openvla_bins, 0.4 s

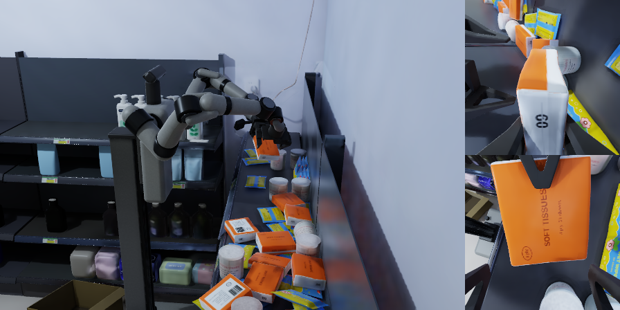R 148 -35 1807, -19 57 80, 98 5 20, 90. L 130 -61 1901, 17 76 -62, -22 65 73, 30. Camera 788, 0 -94 -34

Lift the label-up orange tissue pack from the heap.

120 147 99 104 134 128 254 148 114 148 138 77 124 0
